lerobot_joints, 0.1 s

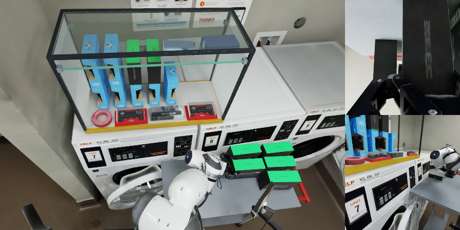R joints 6 10 -44 -129 -89 143 125, 440 -465 -91, 4 -85 -52, 100 4 0, 61. Camera 4 -12 1028, 58 -8 -81, -5 -100 7
{"j1.pos": 6.0, "j2.pos": 9.7, "j3.pos": -43.9, "j4.pos": -128.9, "j5.pos": -88.6, "j6.pos": 143.3, "j7.pos": 125.0, "grip.pos": 69}

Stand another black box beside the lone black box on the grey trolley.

{"j1.pos": 5.9, "j2.pos": 9.7, "j3.pos": -44.2, "j4.pos": -128.7, "j5.pos": -88.4, "j6.pos": 143.6, "j7.pos": 124.6, "grip.pos": 24}
